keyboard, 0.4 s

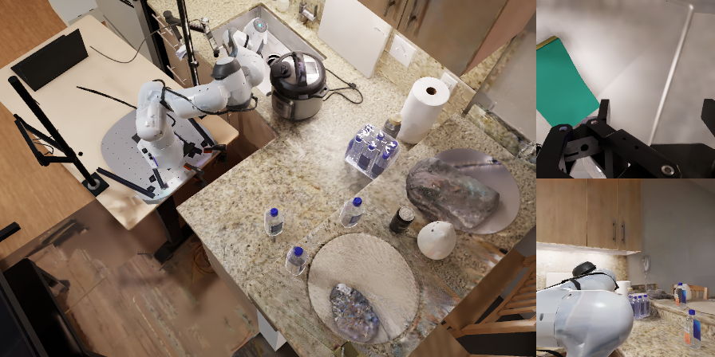R -145 1666 1645, -33 84 44, -67 -53 52, 88. Camera 1784, 0 89 46, 100 0 0

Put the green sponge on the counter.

> d33 f19 s21 k8 q12 l14
